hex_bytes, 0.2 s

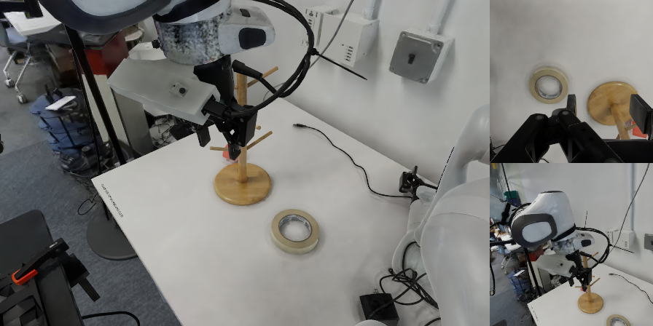R -41 309 382, 8 99 10, -84 1 55, 57. Camera 631, 0 67 74, 100 0 0

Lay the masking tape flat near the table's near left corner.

764738AB07FD88E530571
